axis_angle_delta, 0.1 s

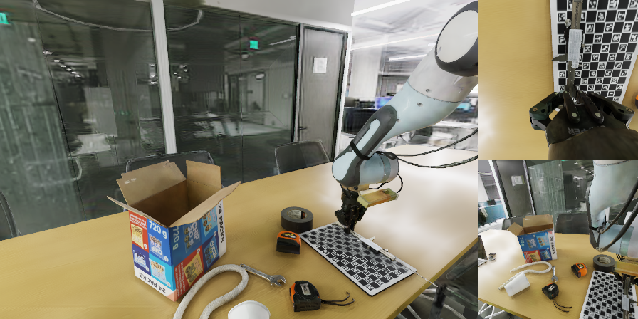R 578 -223 31, -1 -1 -100, 1 100 -1, 16. Camera 58 430 526, 88 -38 -29, -40 -92 -2

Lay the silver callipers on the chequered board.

position: 1.1 -0.4 -1.0; rotation: 0.13 -0.25 0.96 1.7; gripper: 0.0
